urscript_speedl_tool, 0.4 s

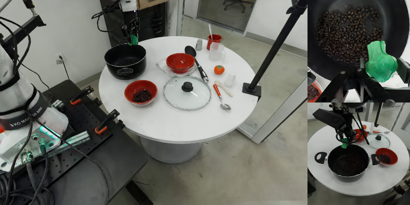R -136 404 817, 0 100 0, 52 0 85, 53. Camera 578, -4 76 65, 100 6 0

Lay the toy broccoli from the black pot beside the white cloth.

speedl(in_tool([-0.031, 0.109, 0.002, 0.00, 0.00, 0.00]), a=5)
rq_move(219)
